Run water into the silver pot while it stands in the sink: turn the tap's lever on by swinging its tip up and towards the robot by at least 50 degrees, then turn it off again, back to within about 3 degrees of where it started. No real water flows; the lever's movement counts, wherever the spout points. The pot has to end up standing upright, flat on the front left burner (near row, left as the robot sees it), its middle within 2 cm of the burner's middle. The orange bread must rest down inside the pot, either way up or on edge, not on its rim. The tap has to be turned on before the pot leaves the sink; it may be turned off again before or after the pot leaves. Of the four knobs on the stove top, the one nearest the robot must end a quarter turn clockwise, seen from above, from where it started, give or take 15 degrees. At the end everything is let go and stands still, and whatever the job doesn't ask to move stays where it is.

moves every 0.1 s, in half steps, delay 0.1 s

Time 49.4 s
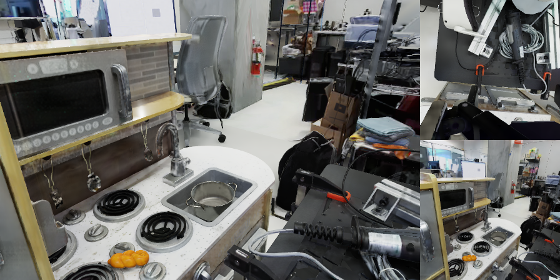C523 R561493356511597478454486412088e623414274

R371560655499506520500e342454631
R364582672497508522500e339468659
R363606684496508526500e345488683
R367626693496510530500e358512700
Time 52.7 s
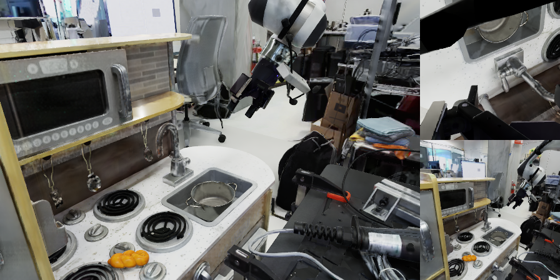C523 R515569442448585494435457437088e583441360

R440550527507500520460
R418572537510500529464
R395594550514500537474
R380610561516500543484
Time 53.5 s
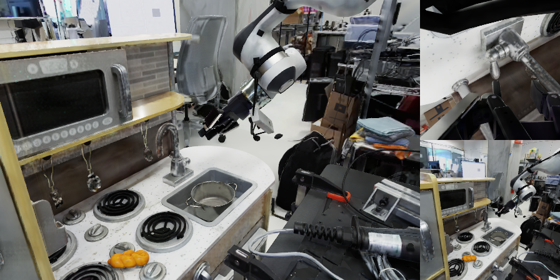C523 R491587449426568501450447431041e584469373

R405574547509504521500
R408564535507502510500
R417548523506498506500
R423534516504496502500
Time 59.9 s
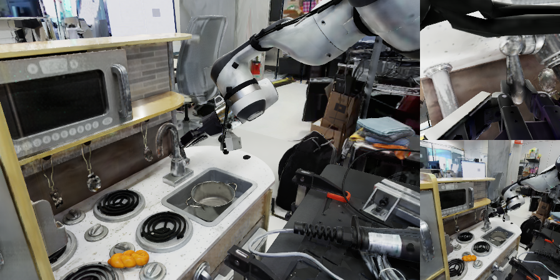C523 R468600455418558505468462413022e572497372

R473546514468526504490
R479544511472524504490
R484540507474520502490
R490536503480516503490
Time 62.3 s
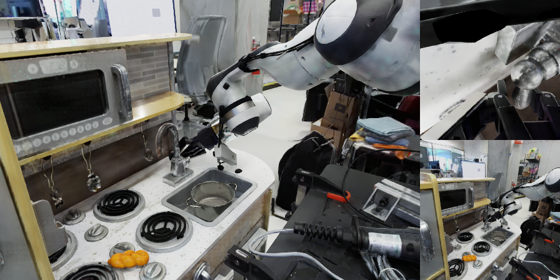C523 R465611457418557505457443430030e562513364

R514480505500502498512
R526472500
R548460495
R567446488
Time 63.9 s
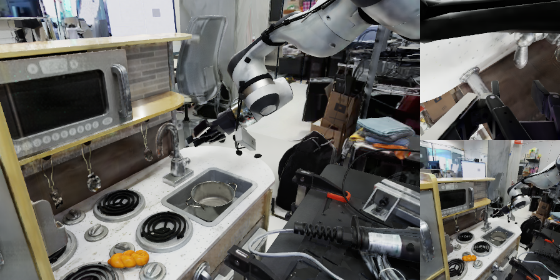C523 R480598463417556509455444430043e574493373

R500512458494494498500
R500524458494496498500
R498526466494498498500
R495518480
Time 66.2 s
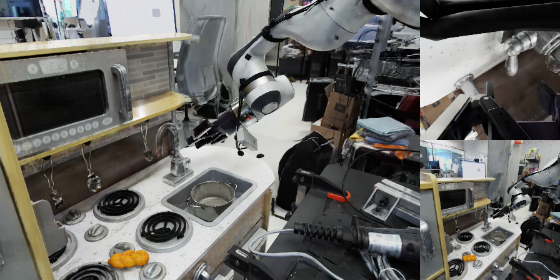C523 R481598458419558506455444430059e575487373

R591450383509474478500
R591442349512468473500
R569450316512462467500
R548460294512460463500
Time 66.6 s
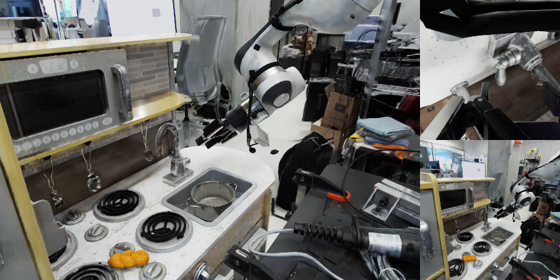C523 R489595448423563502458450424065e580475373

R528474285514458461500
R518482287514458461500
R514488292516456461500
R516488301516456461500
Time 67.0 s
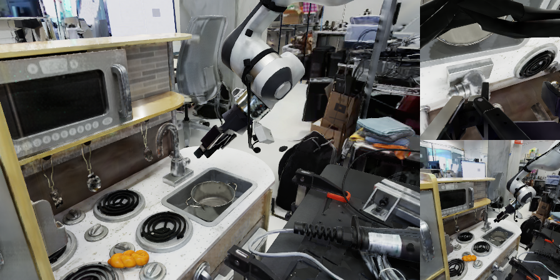C523 R488592421434575493464461415065e576458368

R515488309516456463500
R515488313516456463500
R504492322518458461500
R496496331518458459500
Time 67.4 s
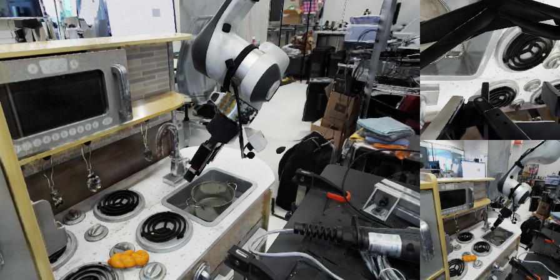C523 R483593394448585487477472407065e566449359

R475502348518458459500
R458506363519458457500
R444508391518462461500
R437510412516464463500
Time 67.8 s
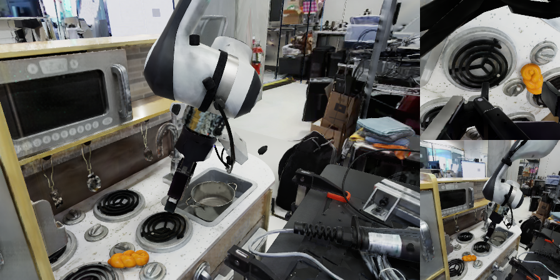C523 R474596371468594486493483402065e548444344

R443510441512470471500
R452512465509476475500
R473518486505482478500
R488524499503488482500
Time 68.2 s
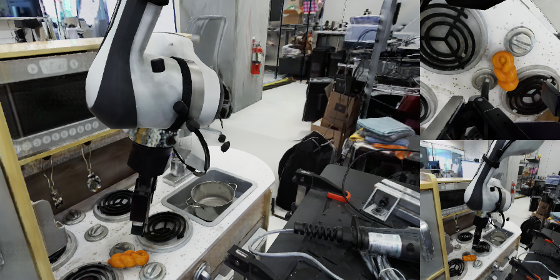C523 R460596357482598490506491401065e534445326

R505522510501492486500
R517518513501496488500
R523512513501498490500
R525508511499498490500
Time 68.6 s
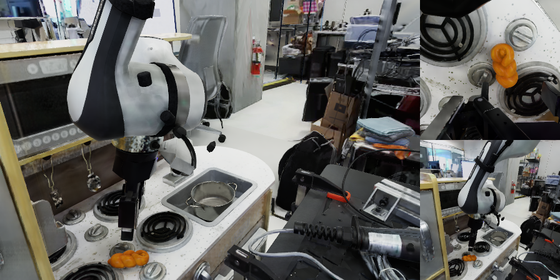C523 R457598357485598491509492401065e530448323

R526506507498498492500
R526506507498498492500
R522506505498498494500
R516504503
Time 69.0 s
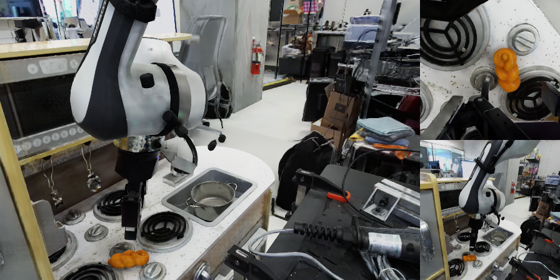C523 R458598358487599491510492401065e530448323

R508502498
R504500498
hold
hold
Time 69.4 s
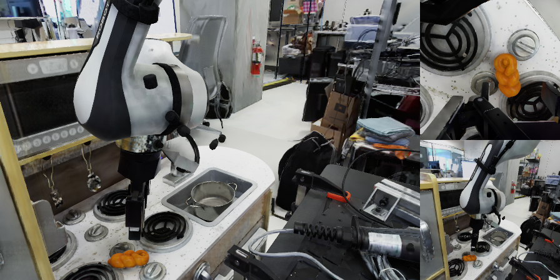C523 R460599358489599490510492401065e530448323

hold
R498516498504500500491
R494534498508500500491
R488556495514500501493
R480570497518500503500
R476572499518500503500
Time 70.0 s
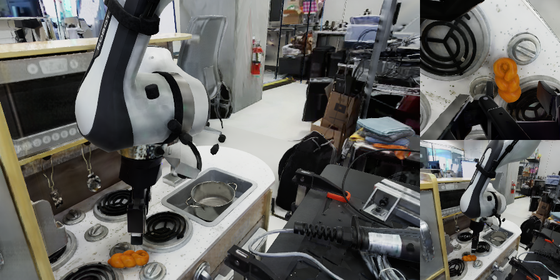C523 R461601358490599491510492401056e529450323

R476568505514500503500
R477558511510500503500
R479550515508500504500
R483540517506500504500
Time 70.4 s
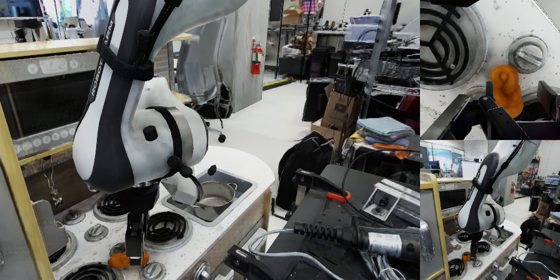C523 R460611355490599496510497401056e525457321

R485534513506500504500
R485522511506500504500
R485514509504500504500
R485506509504500504500
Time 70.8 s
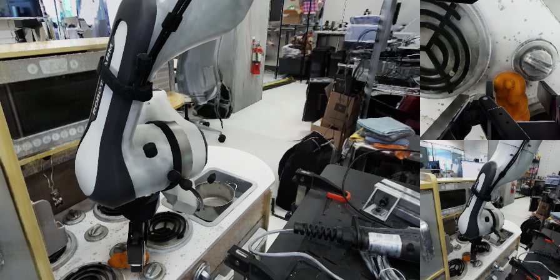C523 R459617356491600497510498401056e523462322

R485504509504500504500
R486502507504500504500
R488502507504500504500
R490504505
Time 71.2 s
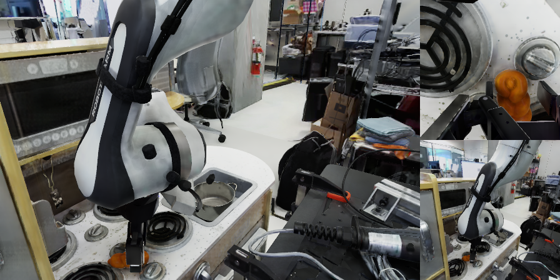C523 R459617356490599498510499401056e523463322

R494504504
R496504500
hold
hold
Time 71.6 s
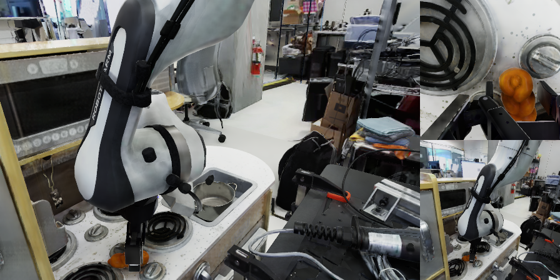C523 R458617357489599499510500401056e523463322

R498498496
R498498498
hold
hold
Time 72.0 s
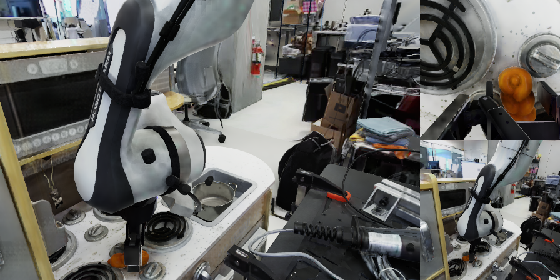C523 R457618357489599499510500401056e523464322

hold
R502498498500500500460
R502498498500500500460
R502498498500500500460
R502498500500500500460
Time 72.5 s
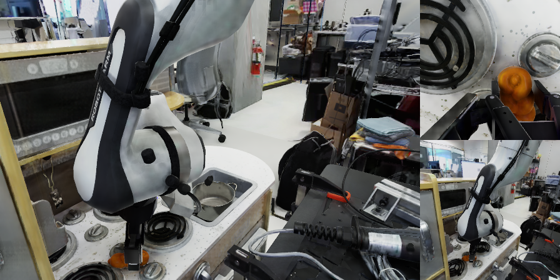C523 R457618357489599499510500401044e522464322

R502498498500500500462
R502498498500500500463
R502498498500500500463
R502498498500500500463
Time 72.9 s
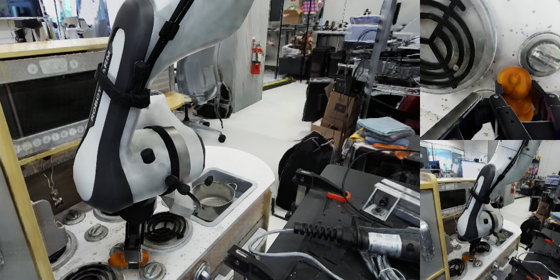C523 R457618357488599499510501401037e522463322

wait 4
R506476500
R510454501
R537426520
R562404540500498498490
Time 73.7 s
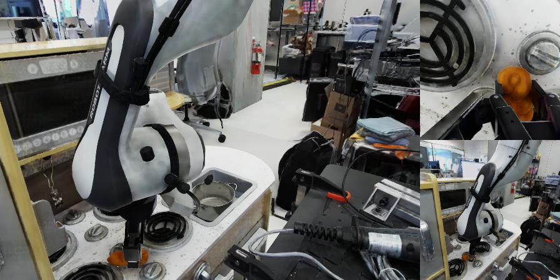C523 R457616357488599499510501401037e523462322

R600416572502498496490
R631436596
R642460616500498494490
R639478628502498494490
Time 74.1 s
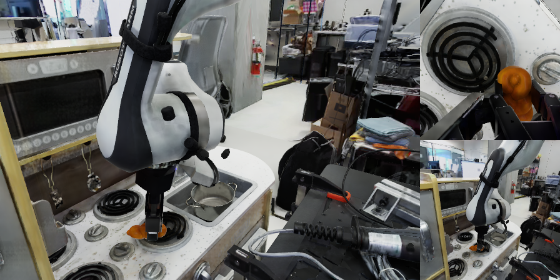C523 R469606368489599501511502401037e529452325

R618488637
R598492642504496496490
R580496649504496496490
R565498656504496496490
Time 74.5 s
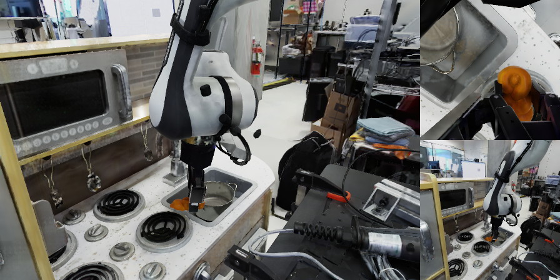C523 R486605386491600503511504401037e536450335

R551506653502494496490
R543514651500494496490
R536520632500494494490
R529524618500496494490
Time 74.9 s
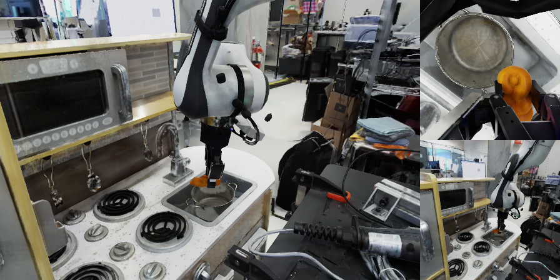C523 R497603410491599506512507401037e542452344

R521524589498496494490e517550545
R512522569498496496490e514542537
R507518545
R500514528
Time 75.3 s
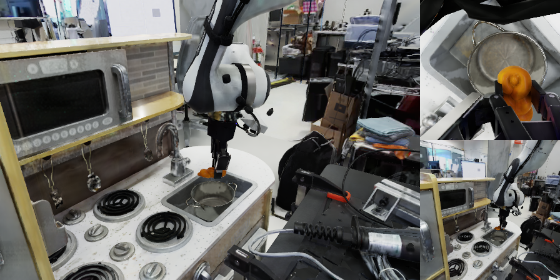C523 R501604422492599507513508401037e544457349

R499512516
R497510512
R499508510
R499508510
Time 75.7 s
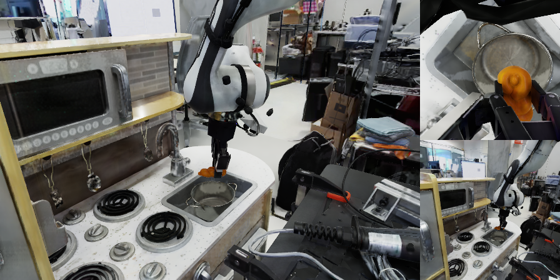C523 R501605424492599507513508401037e544458350

R501508510
R501506510
R500504506
hold
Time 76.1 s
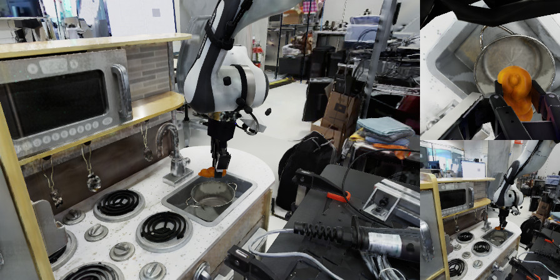C523 R501606425493600505515506401037e545459351

hold
R498498496
R500498496
hold
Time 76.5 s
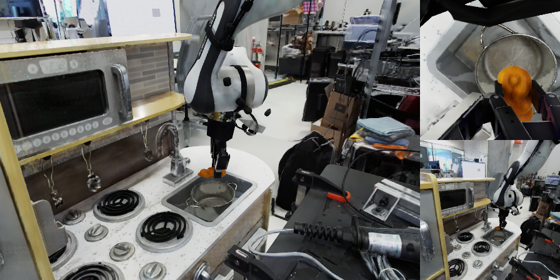C523 R500606425493600505514506401037e545460352

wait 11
R500518500
R496538502
R494566504
R490588507
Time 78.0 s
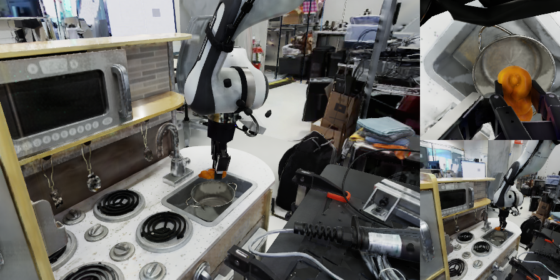C523 R501607425494600505514506401036e545460352

R483598513
R481602519
R481590521
R481576521504502504490
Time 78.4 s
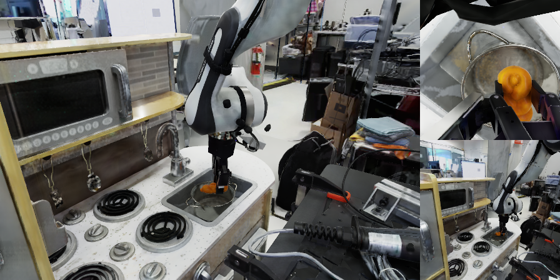C523 R502619423496600504515504401036e543469354

R483562521504502506490
R483554519504502506490
R483540519504502506490
R483528517504502506490
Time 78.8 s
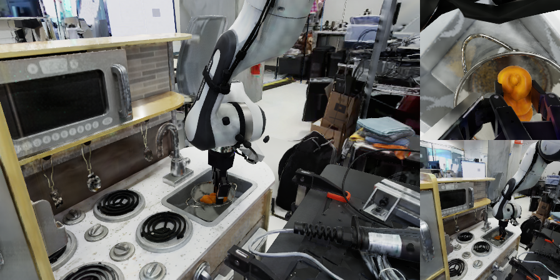C523 R502627423496600504515504401036e542476355

R483518517504502506514
R483514517504502506513
R485512515504502506513
R485512515502502506507
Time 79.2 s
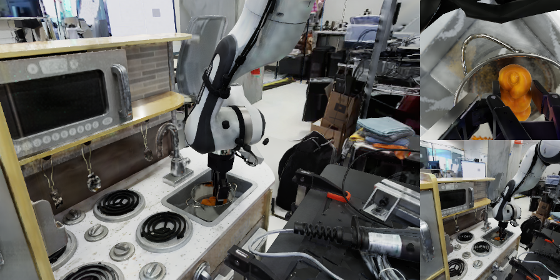C523 R502628423496600505515505401046e542478355

R489514511
R493512510
R496508506
R498502502
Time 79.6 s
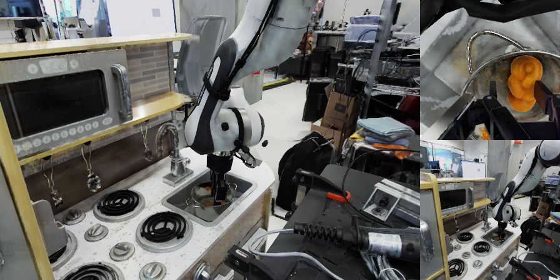C523 R500630425494600505514506401049e543480356

hold
R500502496
R500502496
R500482496
R500464496
R500426494
R503390490
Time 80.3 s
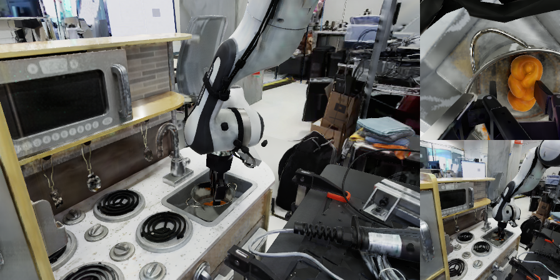C523 R500629426493600506513507401049e543479356

R507390452500494494483
R517402411501488490483
R525432385503486486485
R533454382505486484495
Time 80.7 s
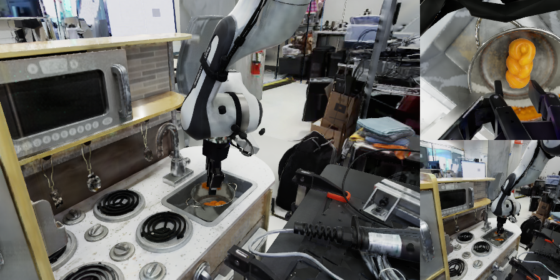C523 R497619423492599507516508402034e542471353

R538466402505490486500
R540470426503492488500
R539468456502498492500
R535466478500500494500
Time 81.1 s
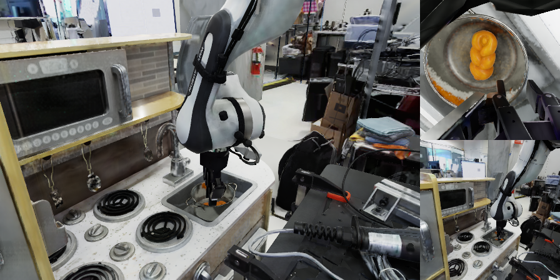C523 R497619409496600508523509403031e538465347

R531464490500502494500
R526466494
R523468491
R523470489
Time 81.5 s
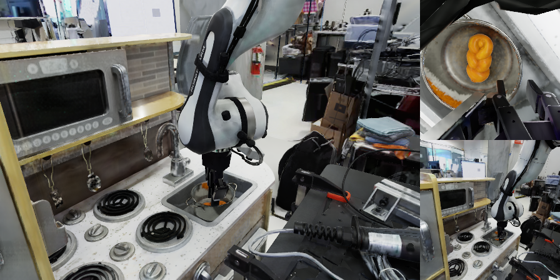C523 R498618409496600509523509403031e538464347

R519474487
R515482487
R511490489
R507498490
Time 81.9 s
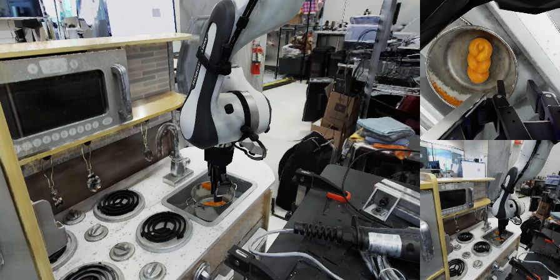C523 R500614408497600509523510403031e538460345

R504504496
R502506502
R500506504
R498504506
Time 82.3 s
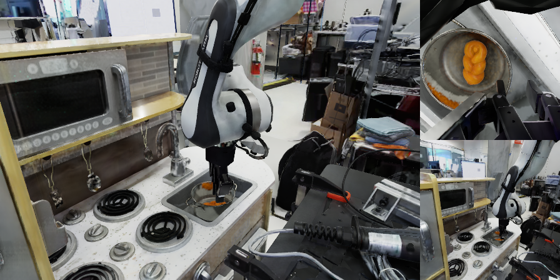C523 R502614407499600508523509403031e538459345

R496504504
R496504504
R496504504
R496504504
R496504504
R496504504
R496504504
R496506504
R498506504
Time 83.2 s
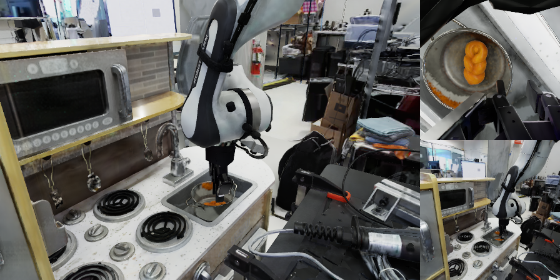C523 R501614407499600509523509403032e538459345

R498506502
R500504502
hold
hold
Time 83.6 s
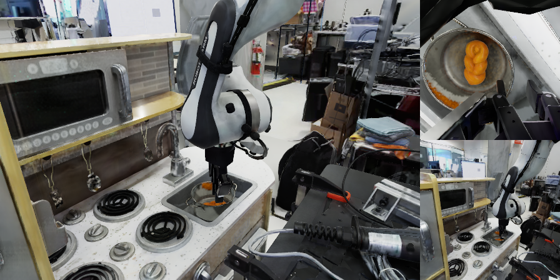C523 R501614407499600509523509403032e538459345

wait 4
R498518500
R496536502
R496556504
R496570506
R496566508
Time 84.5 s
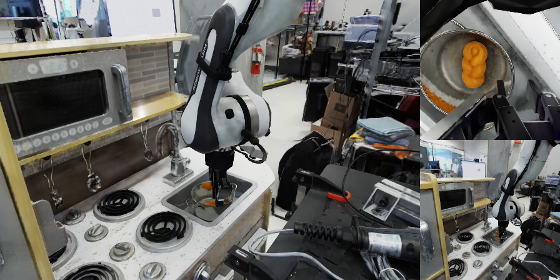C523 R501618407499600508523508403032e538463346

R495558512
R493538512
R491520512
R491508510
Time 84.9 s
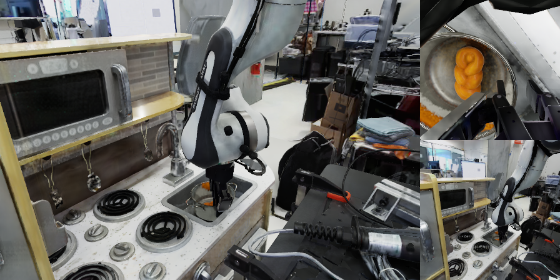C523 R502626407500600507523506403032e537469348

R491502510
R494500508504500502468
R496500506504500502468
R498502504504500502470
